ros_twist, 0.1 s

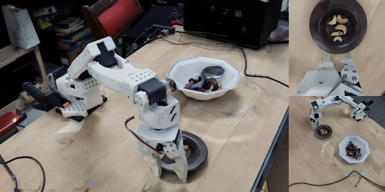R 277 -87 27, 10 -2 -99, 95 30 9, 37. Camera 464 -387 430, -49 66 -57, 83 56 -7

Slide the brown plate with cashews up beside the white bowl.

twist: {linear: {x: 0.004, y: -0.003, z: -0.026}, angular: {x: 0.02, y: 0.06, z: 0.01}}
gripper: {position: 0.036}
